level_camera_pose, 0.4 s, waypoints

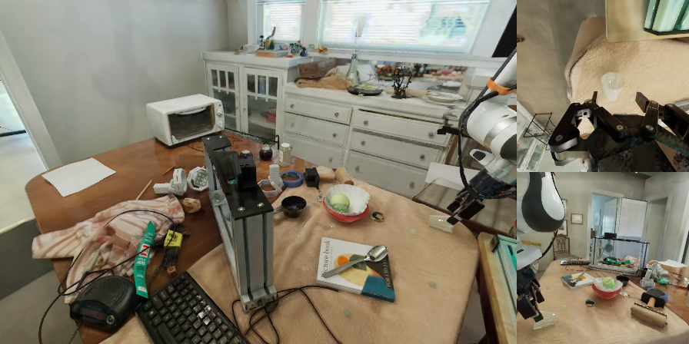R 585 514 596, -34 93 14, -57 -9 -82, 78. Camera 573, -1 51 86, 100 1 0
R646628399466593514443491418078

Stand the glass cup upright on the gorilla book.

R646636401467594512444491418078
